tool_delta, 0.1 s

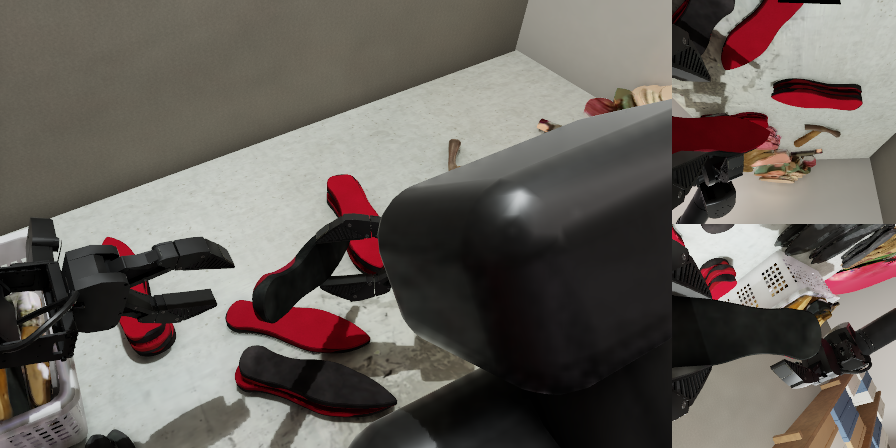R -19 561 455, -100 6 -6, -8 -90 43, 62. L -147 528 399, 78 46 44, 42 -89 18, 66. Camera 766, 0 73 68, 100 0 0

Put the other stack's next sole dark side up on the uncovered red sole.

R492483503505488515459 L516480496513505503501
